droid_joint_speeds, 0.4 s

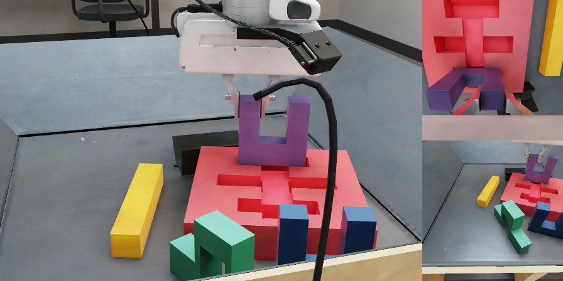R joints -6 33 2 -100 -2 132 -28, 667 -47 131, 0 0 -100, -95 33 0, 30. Camera 430 -727 390, 23 89 -39, 97 -25 0

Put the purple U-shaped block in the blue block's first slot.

[0.00, 0.00, 0.00, 0.00, 0.00, 0.00, 0.00, 1.00]
